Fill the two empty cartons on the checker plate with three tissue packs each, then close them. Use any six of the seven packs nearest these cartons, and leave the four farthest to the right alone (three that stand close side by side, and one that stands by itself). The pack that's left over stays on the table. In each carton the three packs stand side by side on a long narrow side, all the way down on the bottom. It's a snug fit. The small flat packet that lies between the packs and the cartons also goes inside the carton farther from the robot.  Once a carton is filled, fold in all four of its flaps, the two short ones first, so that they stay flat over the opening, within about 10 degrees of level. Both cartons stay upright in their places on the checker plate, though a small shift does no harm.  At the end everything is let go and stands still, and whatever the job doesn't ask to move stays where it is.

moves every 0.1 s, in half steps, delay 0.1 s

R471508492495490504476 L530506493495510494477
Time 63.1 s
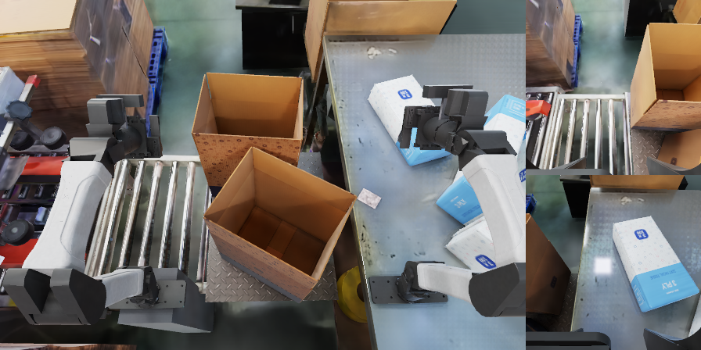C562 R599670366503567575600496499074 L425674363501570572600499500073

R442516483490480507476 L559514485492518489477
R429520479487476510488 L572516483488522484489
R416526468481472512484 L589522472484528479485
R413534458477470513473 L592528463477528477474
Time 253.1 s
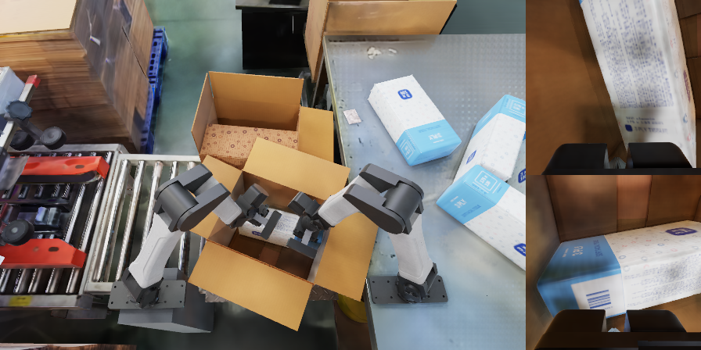C562 R541759347485597520410478538000 L490758362530584546453555430000

hold
hold
L498502497
L498504497
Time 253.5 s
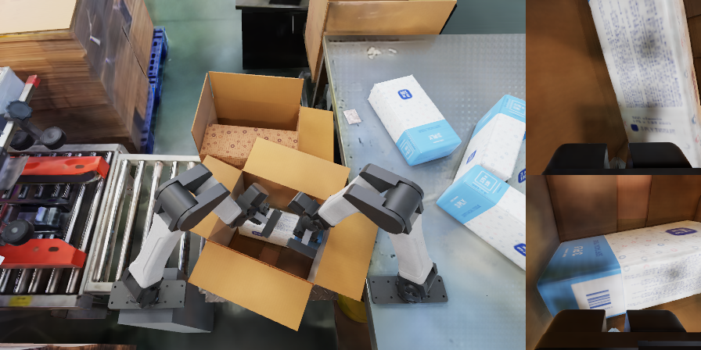C562 R541759347485597520410478538000 L490758363530583547454556431000

L498502497
L498502497
L498502497
L498502497
L498502497
L498502497
R504522519507502500500 L495524514505492496500
R509542541514504499500 L493544533508484491500
R509550538514502499500 L492552529507484492500
R509548526510502497500 L500538523507488492500
R512536506505500496500 L501526502500494497500
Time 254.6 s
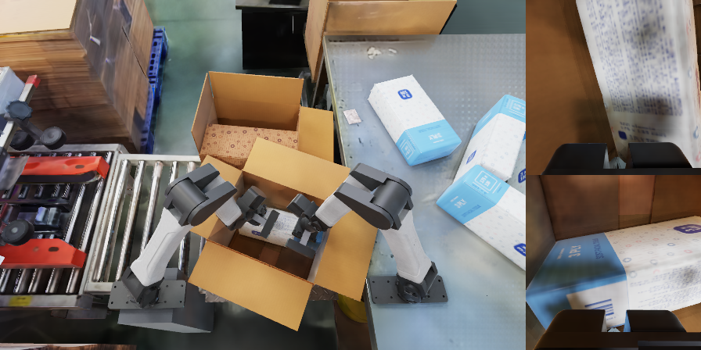C562 R541765349487597522410479539000 L488766365529581551459558430000

R517536492499498496500 L485542476491498504500
R522538483495498494500 L474546462482500509500
R529542475490498493500 L467552450475502514500
R517534477491498494500 L460560440470502517500
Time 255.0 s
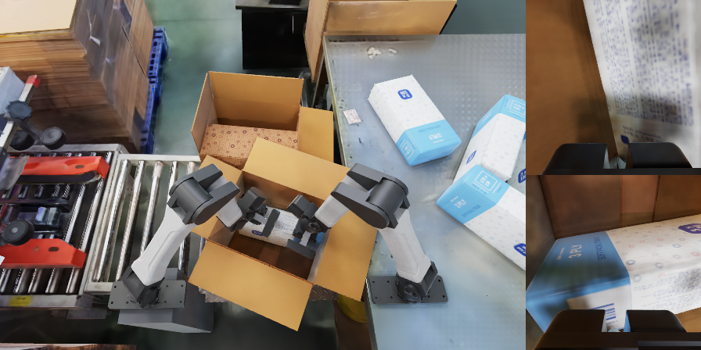C562 R542766349487596523410479539000 L488767366529580552461560430000

R507528480493496498500 L452568431467502520500
R504526472494496499500 L451566432467500520500
R502526466494498499500 L451564432467500520500
R501526459494500499500 L452564433469500519500
R499526453493500500500 L454564432469502519500
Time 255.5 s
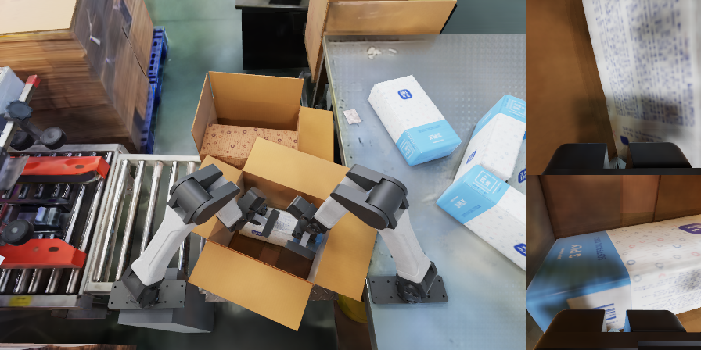C562 R541765349488596524410479539000 L488767366529580552461560430000

R497528450491498502500 L454562432469502519500
R496528445490498503500 L454560432469502519500
R493530438487496502500 L455558434469502519500
R489532433484494502500 L455558434469502519500
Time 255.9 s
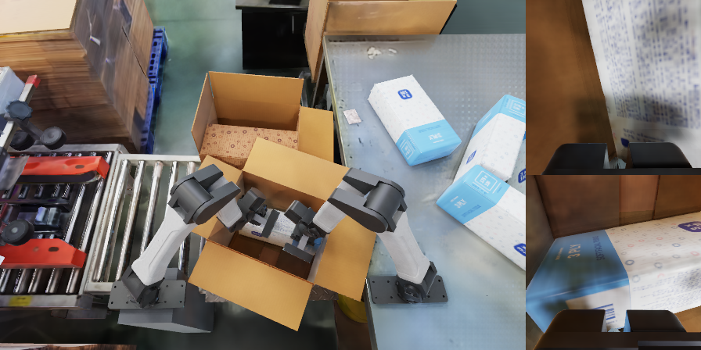C562 R540765347490595529411478540000 L488768365528581552461559429000

R503538438480494500500 L466546448475502514500
R519546443478494497500 L473534461481502512500
R527550439474496495500 L475528461483502510500
R532554433471496495500 L477520463486500511500
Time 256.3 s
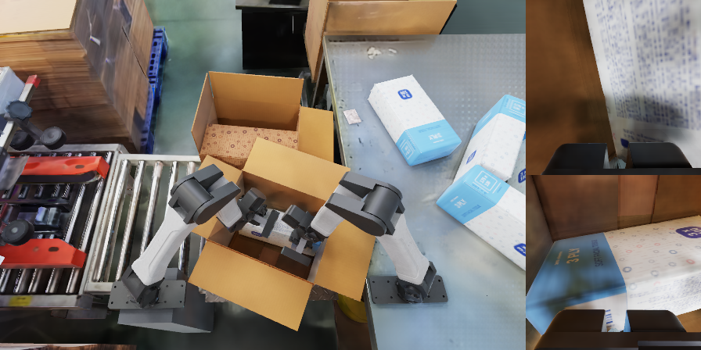C562 R539765346490595529410478539000 L488768365529580552461559429000

R531552431471496495500 L473520455486500511500
R531550431472496493500 L473518451487500510500
R531550431472496493500 L466518445486500511500
R531550431472496493500 L461520439485500514500
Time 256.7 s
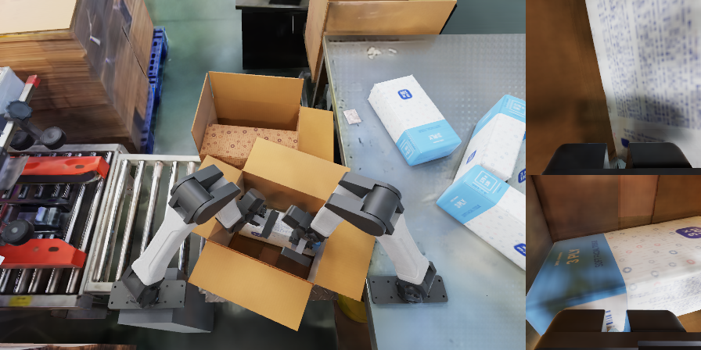C562 R539765345489595529410478539000 L487768365530580553463561430000

R527544439475496494500 L461528439480502517500
R523540447476496495500 L461534442476502518500
R513536448479496499500 L457542437471502522500
R503530448480494503500 L452550426468502524500
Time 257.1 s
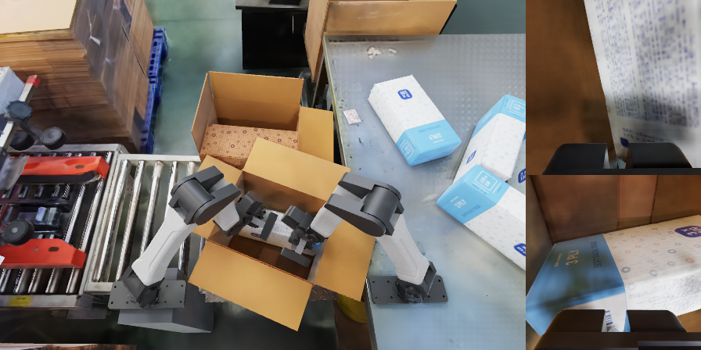C562 R539765345489595529410478539000 L487768364531578554464562430000

R501530442480494503500 L450550427468502524500
R500530434480496503500 L451550429468504524500
R496530428478494501500 L451548429468504524500
R492532423477492503500 L453548428468504524500
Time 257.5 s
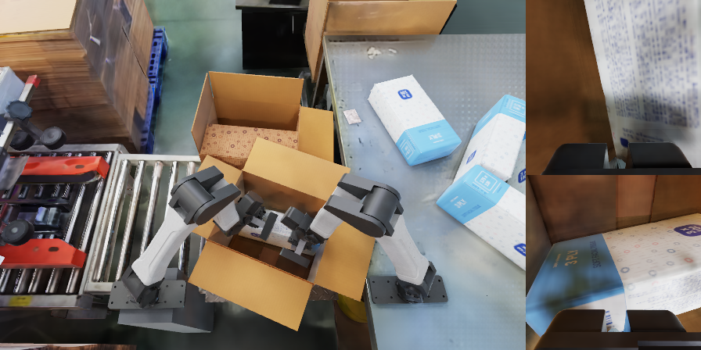C562 R538765345489594531411477539000 L487768363531578554464562430000

R494534429475490504500 L453548428468504524500
R499534436472490503500 L453550428468504524500
R506534445474492502500 L461536442474504519500
R513532450477494500500 L469526453479502516500
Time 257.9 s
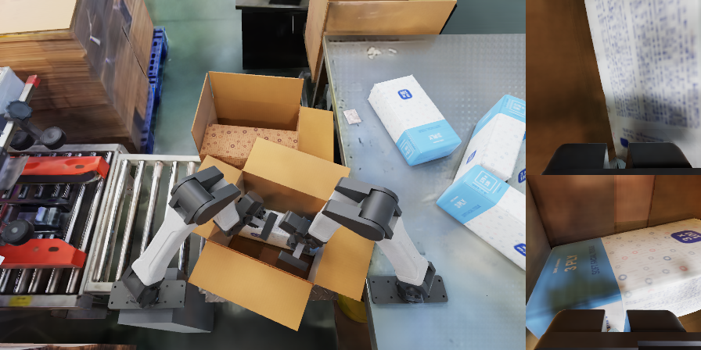C562 R537765343489594532411477538000 L487768363531578554464562430000

R515532454477496500500 L475518461484502515500
R517532457479496499500 L480512467485502514500
R519532456479496499500 L483510470487502512500
R517528460480496497500 L485506474488502511500
R514526462482496499500 L485504476488502511500
R513524465483496500500 L487500480490502510500
R511522469484496499500 L488498481492502509500
R510520470486496501500 L491494484494502509500
R509518473486496501500 L493490488494502509500
R509518473486496501500 L493492488494502509500
R509518473486496501500 L493492488494502509500
R509518473486496501500 L493492488493502508500
R509518473486496501500 L493492488493502508500
R509518473486496501500 L493492488494502509500
R508516474487496500500 L493492488496502508500
